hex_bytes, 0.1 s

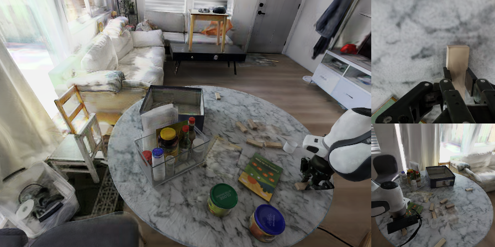R 501 591 389, 1 100 0, 15 0 -99, 24. Camera 609, 4 63 78, 100 -6 0

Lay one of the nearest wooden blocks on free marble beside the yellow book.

8017FC808800800800F50
